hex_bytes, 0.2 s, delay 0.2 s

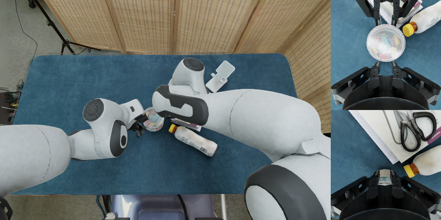R 2 812 304, -27 95 -14, 48 1 -88, 30. L -107 809 246, 29 94 16, 48 0 -88, 30. Camera 868, 0 93 36, 100 0 0

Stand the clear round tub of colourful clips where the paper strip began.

7FC802803800800800A577F97FE80A800800800A54
